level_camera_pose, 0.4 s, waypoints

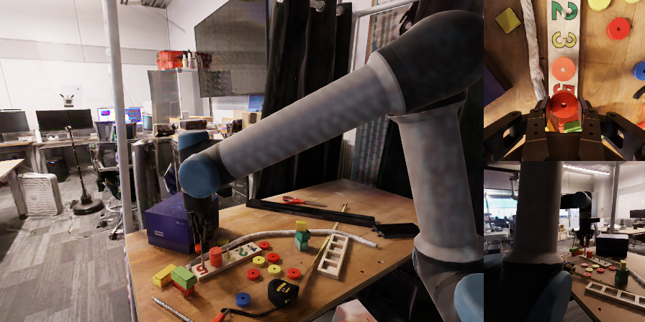R -120 374 588, 1 100 0, 56 0 -83, 33. Camera 471, -1 24 97, 100 3 0
R470593397501600500556500417033

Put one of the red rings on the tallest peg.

R470596397501600500556500417000
